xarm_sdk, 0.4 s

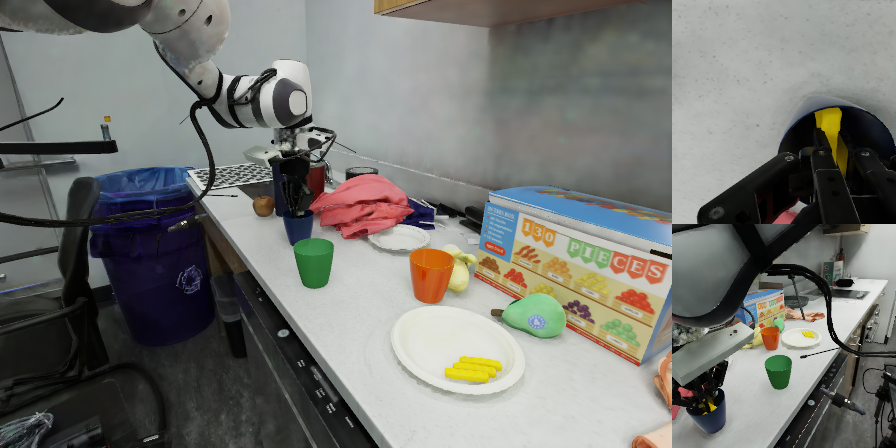R 632 296 64, -2 0 -100, 18 98 -1, 11. Camera 178 -342 357, 63 69 -37, 73 -68 -1
arm.set_servo_cartesian([632.0, 296.5, 64.0, -179.5, -1.2, 169.6])
arm.set_gripper_position(107)

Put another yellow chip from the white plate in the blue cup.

arm.set_servo_cartesian([636.1, 296.7, 57.8, -180.0, -0.3, 169.6])
arm.set_gripper_position(3)
